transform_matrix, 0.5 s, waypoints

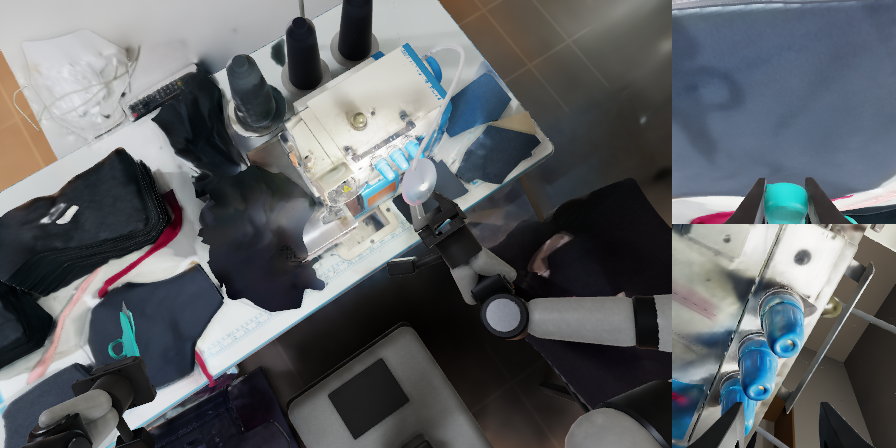R 421 -260 188, 100 -1 0, 0 42 91, 31. L 451 270 75, 36 -10 -93, 27 96 0, 16. Camera 320 -45 842, 18 -12 -98, -56 -83 0
right matrix: 0.014 0.001 1.000 0.421 0.907 0.420 -0.013 -0.260 -0.420 0.907 0.005 0.188; gripper: 0.031
left matrix: -0.894 0.269 0.357 0.451 0.249 0.963 -0.101 0.270 -0.371 -0.001 -0.928 0.075; gripper: 0.016

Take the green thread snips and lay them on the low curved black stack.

right matrix: 0.003 0.016 1.000 0.433 0.959 0.285 -0.007 -0.241 -0.285 0.958 -0.014 0.181; gripper: 0.030
left matrix: -0.889 0.273 0.367 0.446 0.255 0.962 -0.097 0.268 -0.380 0.007 -0.925 0.045; gripper: 0.009
